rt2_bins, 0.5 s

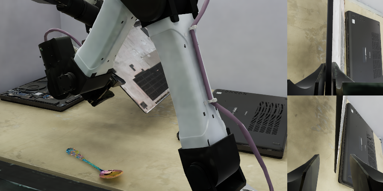R 274 40 133, 99 3 -14, 13 -65 75, 42. L 464 131 219, 82 -36 -45, 1 -78 62, 7. Camera -503 -410 418, 85 40 -33, 43 -90 0

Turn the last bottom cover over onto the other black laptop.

0 139 128 126 127 128 126 132 128 128 128 128 128 128 255
